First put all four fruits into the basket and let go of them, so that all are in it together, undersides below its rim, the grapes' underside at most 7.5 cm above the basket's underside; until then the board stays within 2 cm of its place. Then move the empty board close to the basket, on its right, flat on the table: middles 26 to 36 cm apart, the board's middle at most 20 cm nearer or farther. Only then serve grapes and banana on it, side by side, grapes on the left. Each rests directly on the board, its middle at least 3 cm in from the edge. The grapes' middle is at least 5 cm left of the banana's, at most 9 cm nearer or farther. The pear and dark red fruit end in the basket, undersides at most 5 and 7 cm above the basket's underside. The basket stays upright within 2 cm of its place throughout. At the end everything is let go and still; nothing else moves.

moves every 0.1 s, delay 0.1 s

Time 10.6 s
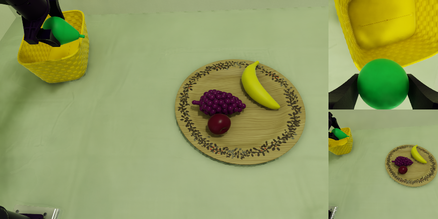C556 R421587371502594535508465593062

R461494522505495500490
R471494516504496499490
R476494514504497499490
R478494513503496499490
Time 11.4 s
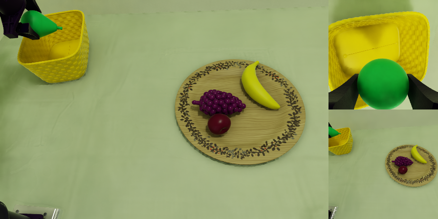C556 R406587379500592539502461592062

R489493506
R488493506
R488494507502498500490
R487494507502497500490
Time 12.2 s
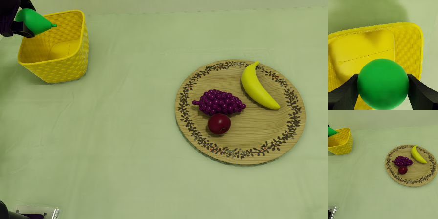C556 R402587381499591541500459591062

R494494503
R494494503
R495495502
R498497501
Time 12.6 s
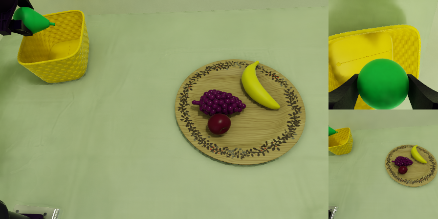C556 R401586382499591542500458591062

hold
hold
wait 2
R499512504
R498523509500499500490
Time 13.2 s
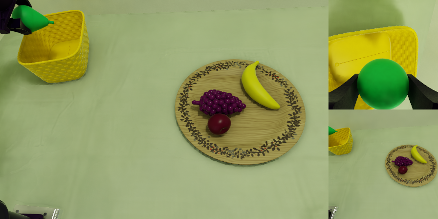C556 R401586382499590543499457590062

R497532513
R496536516502499500490
R497538515
R497538515502499501490
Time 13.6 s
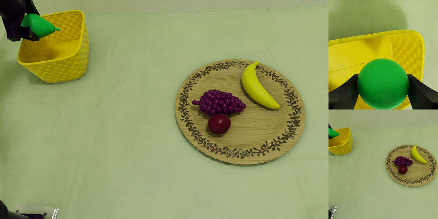C556 R400597387499590543499457590062

R498537515
R498533514
R499525510
R499519510
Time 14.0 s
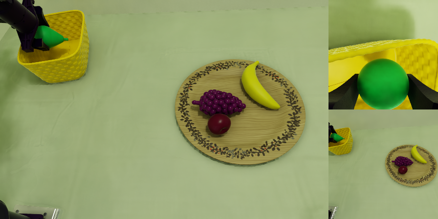C556 R399609391498591542498457590062

R499513511
R500511511
R500510509
R500508507
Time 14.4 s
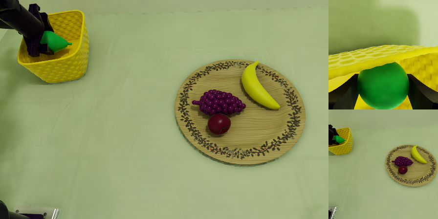C556 R398614393498590543498457590062

R501505506
R501504506
R501504506
R501505506
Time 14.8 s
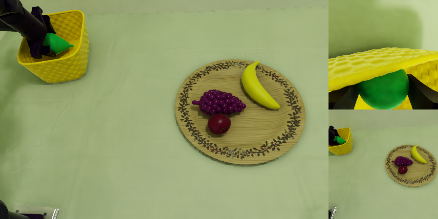C556 R398616394498590543498457590062

R501506506
R501503505502500500515
R501500504502500500515
R501498503502500500512
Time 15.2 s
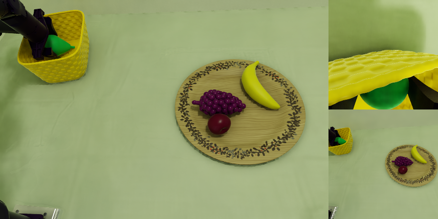C556 R398618395498590543498457590075

R501498503
R501499502
R501499502
R501499502
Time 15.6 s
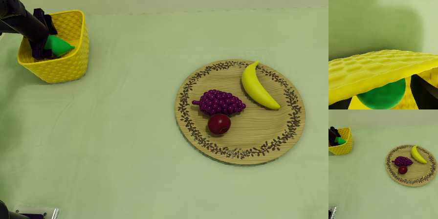C556 R398618395498590544498456590076

hold
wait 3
R501486494
R502473487
R502455478
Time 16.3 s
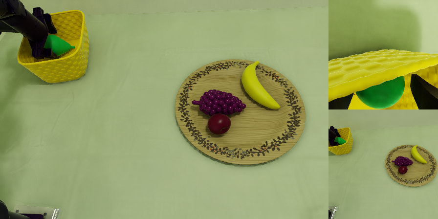C556 R398614395498589545498455589076

R503444472
R508445467497503501500
R514451464496505502500
R522467464495509504500
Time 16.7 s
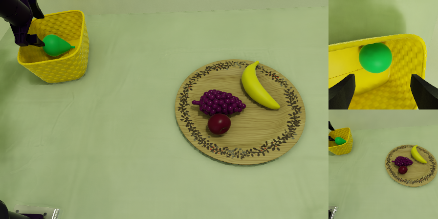C556 R400595387499589547499453589076

R528479466494512506500
R532492468494514507500
R534499470494515507500
R535502471494515507500
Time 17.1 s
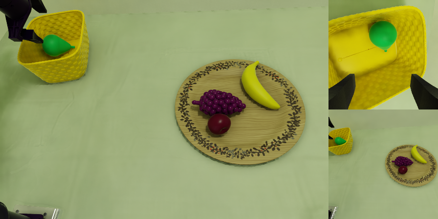C556 R410589379500590544513457589076

R535503472495516508500
R535503473495516508507
R534503473495516508507
R534502473495516508500
